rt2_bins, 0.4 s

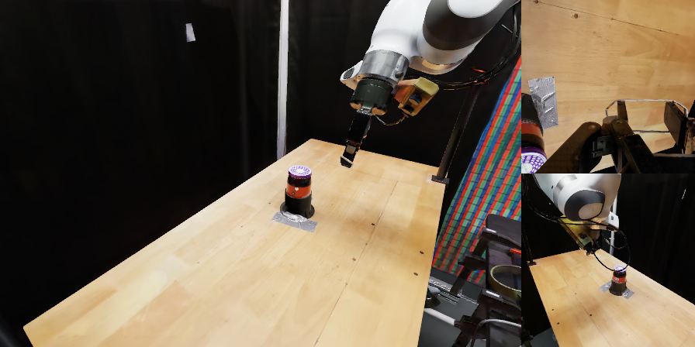R 517 182 239, 2 52 -85, -25 83 50, 41. Camera 350 671 473, 56 -68 -48, -77 -63 0

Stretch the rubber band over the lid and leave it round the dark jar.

0 128 155 157 179 136 122 136
